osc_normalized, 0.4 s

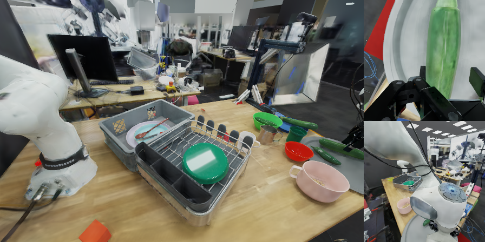R 462 -341 48, 13 12 -99, -59 81 2, 61. Camera 193 573 520, 80 -25 -55, -28 -96 2

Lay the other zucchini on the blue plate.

[0.012, 0.008, -0.076, 0.000, 0.000, 0.000, -0.41]
